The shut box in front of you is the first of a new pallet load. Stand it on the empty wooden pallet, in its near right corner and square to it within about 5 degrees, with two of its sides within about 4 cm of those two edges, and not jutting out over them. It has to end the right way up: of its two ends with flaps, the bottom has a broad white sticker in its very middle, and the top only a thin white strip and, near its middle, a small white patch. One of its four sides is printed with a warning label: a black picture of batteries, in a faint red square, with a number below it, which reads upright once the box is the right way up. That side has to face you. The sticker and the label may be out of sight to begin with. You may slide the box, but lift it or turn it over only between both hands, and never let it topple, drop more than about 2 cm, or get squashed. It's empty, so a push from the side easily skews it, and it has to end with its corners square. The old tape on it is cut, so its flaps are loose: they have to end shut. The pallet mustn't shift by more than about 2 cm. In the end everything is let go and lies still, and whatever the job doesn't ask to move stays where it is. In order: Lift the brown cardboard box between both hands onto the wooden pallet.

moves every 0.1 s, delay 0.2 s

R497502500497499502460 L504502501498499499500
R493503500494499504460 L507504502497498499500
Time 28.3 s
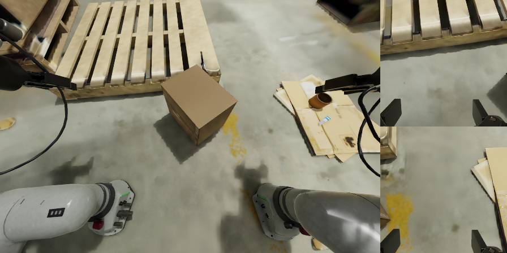C566 R612582316499589546600503497088e595534168 L395580322500587549600503496088e407536171

R487506500489498507460 L513506509494497498500
R483508499487498509460 L516508514493496497500
R480511497486498511460 L518512521492495496500
R480511494486498511460 L518513525492495496500
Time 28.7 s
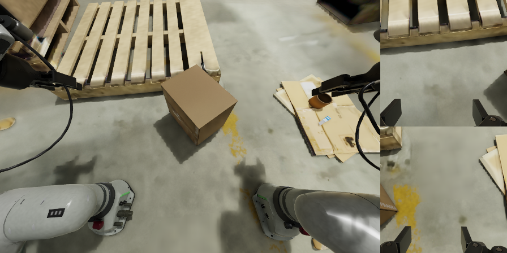C566 R608585315491593536599510498060e598529173 L398583323500590544600500499088e407531176

R480513491488498510460 L516514527492496496500
R481512491490498509465 L515514529493496497500
R485511492492499507475 L512510523495497498500
R486511493493499507484 L513511522495497498500
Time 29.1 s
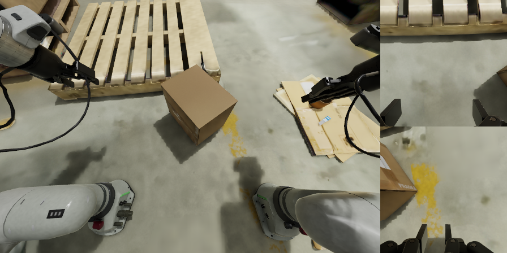C566 R600591312476596517597525497021e602522182 L405589333503595532600495506088e407519192

R484512492493499507494 L513512524494496497500
R484512492493499507500 L513513525494497497500
R485512492494499507500 L514512527495497497500
R484513491494499507500 L515512525495497497500
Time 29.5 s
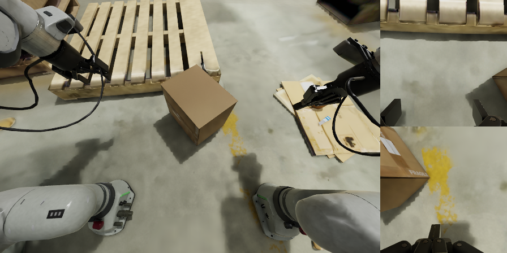C566 R593596309466594506594535495000e605520186 L410595343504597524599493512088e407512208

R485513491495499506500 L515512523495497498500
R484513492495500506500 L516513525495497498500
R483513492495500507500 L516512524495497498500
R485513493495500506500 L515513522495497498500
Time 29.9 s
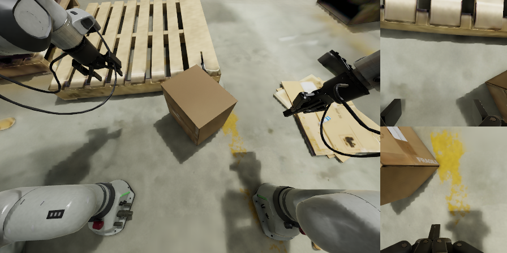C566 R586601305457590498590543493000e607518189 L416601353507598517598490517088e407508225

R485513494496500506500 L516514523495497498500
R483514494496500507500 L518513523495497497500
R484514493497500507500 L518512521495497497500
R485514495497500506500 L518513521495497498500
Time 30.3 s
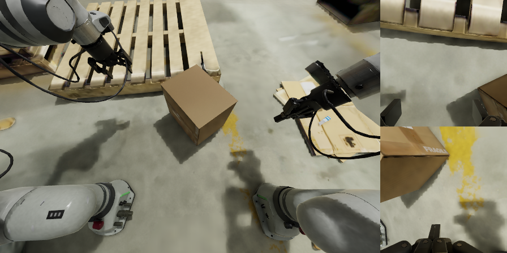C566 R580606301449585492586550490000e608517192 L423607362509599511597489522088e407508240

R483514494497500507500 L520514520495497498500
R484514495497500506500 L520513519496498498500
R484515496498501506500 L520514519495497498500
R482514495498501507500 L522514518494496497500
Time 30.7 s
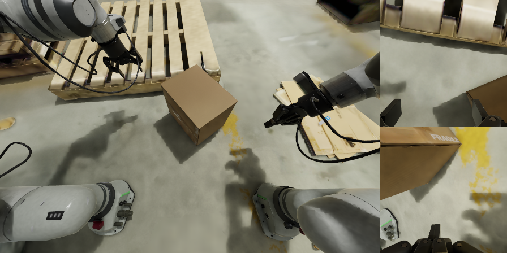C566 R573613298441579487580558487000e610516195 L431613370512599504596487527088e408511255

R483515495498501506500 L522513517495497498500
R483516497498501506500 L522515517495497498500
R481514498498501507500 L523514515494497498500
R483515498498501507500 L523513514495497497500
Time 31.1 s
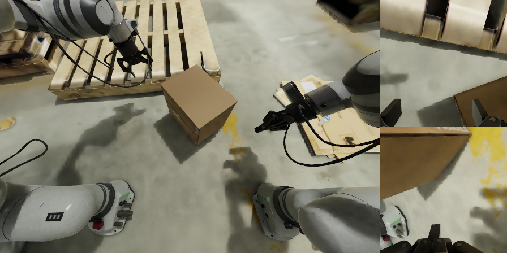C566 R566619296434573486575564484000e611514200 L440620377515599497594487532088e409516268

R483516499498502507500 L523516514495497497500
R481515499499502508500 L524515511494496497500
R483516499499502507500 L525514511494497498500
R482516501499502507500e493493528 L525515509494497497500
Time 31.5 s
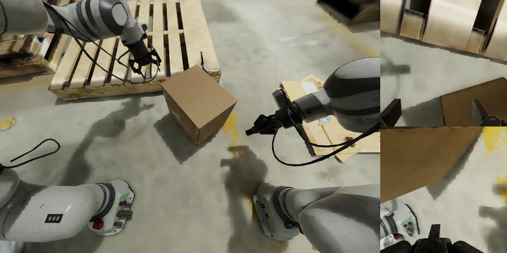C566 R558624295426565485567571480000e612512208 L450626382519598490592486538088e410522279

R480516503500503508500 L526516506493496497500
R482517502500503507500 L524515506494496497500
R482517504500503508500 L526516504493496497500
R480515507501504511500 L528516500492495496500
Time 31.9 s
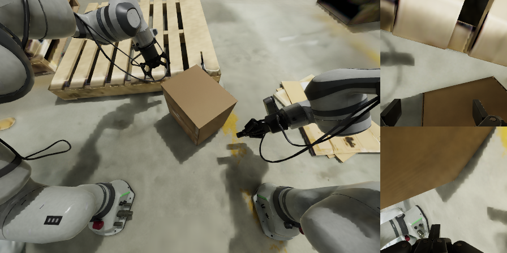C566 R550631295419557487558578477000e610509220 L460633385524595482589486544088e413530288

R482516507501504509500 L525514500493496496500
R484515508501504508500 L521513498493496497500
R486508509502504508500 L516508494493496497500
R490509509502504507500 L514508495494497497500
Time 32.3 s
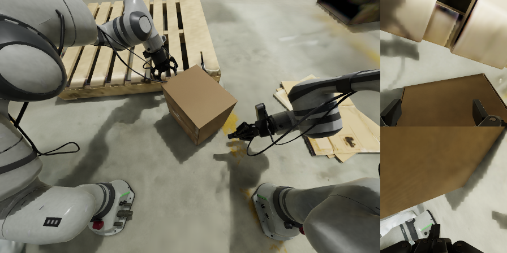C566 R543638297412546492546585475000e604508236 L471640385530592474585487551088e416538296

R491508506501503505500 L512507497496498498500
R493504506501502504500 L509505497497498499500
R495504505501502504500 L507502497497498499500
R496503505501502504500 L506502496497498498500
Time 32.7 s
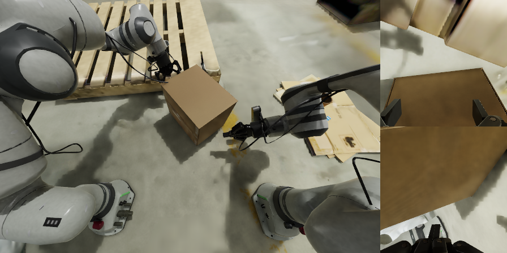C566 R539641300407538497537589475000e598510247 L476644382534588468583489555088e416542298

R496504505501502503500 L505503496497498498500
R496503505501502503500 L505503496497498499500
R495503505502503503500 L505503495497499499500
R495504504501502503500 L505502496498499499500
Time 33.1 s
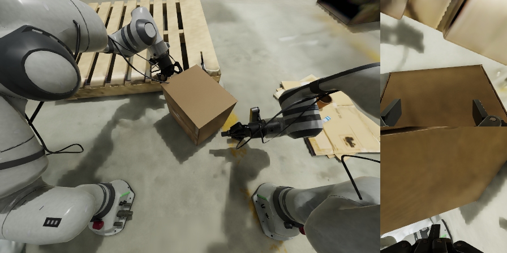C566 R537642302406533501532591475000e595511252 L478645381536586465581490558088e417543299

R497502502 L503501499
hold
hold
hold
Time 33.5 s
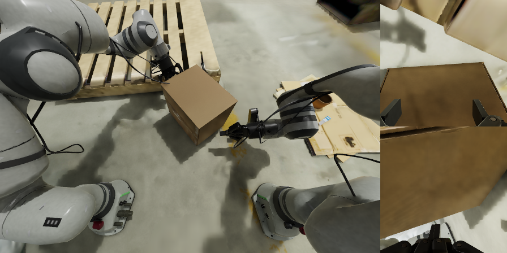C566 R536643303405530503528593475000e593513256 L480646379537585463580490559088e417544300

hold
R494500507 L507500492
R488500515 L513500483
R487501516 L513500482
R490503512 L509499487
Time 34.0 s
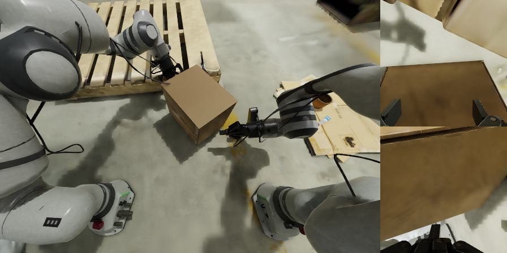C566 R534643305405530503528593476000e592513256 L481646377537585463580490559088e417543299

R495501508 L504500493
R496500506 L503501494
R496501505 L503501495
R497502504 L503500496
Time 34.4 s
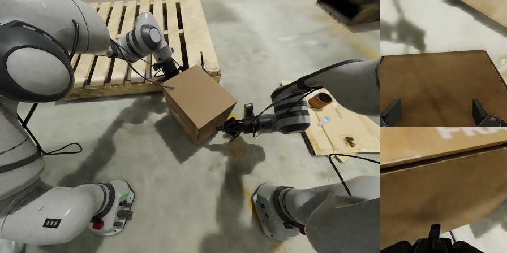C566 R531643309405530503528593476000e590514259 L485646372537585463580490559088e418539296

R497501504 L502500497
R497501504 L502500497
R496500505 L503500495
R496500507 L504500494
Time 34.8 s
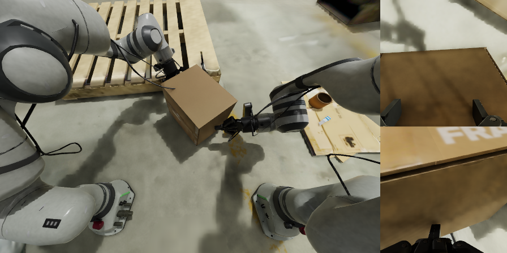C566 R530643310405530503528593476000e589514259 L486646371537585464580490559088e418539296

R496500507 L505500492
R495500508 L505500491
R495494509 L506494491
R494488509 L507488490
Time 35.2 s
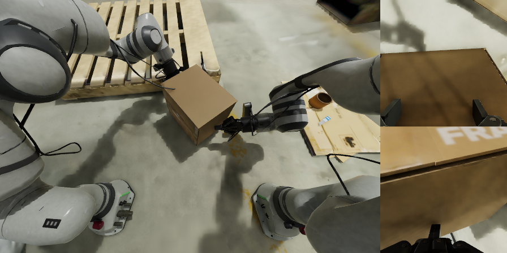C566 R530643310405530502528593475000e589514259 L486646372537586465580490559088e418538295

R495475510 L507476489497500499500
R496466510501500501500 L507470487495500499500
R499457512502499503500 L507461486491498499500
R501453513502498504500 L507456485488497500500
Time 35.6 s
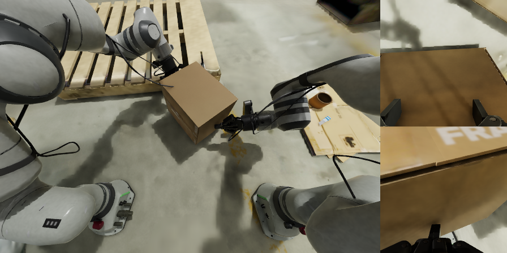C566 R529638310405531501529592475000e592512254 L485640372537586465579490560088e417536293

R503454515501497504500 L506456483483495499500
R503457515501496504500 L506460482481494499500
R503466516501496504500 L506470483480493498500
R503472516501497504500 L507474484481492498500
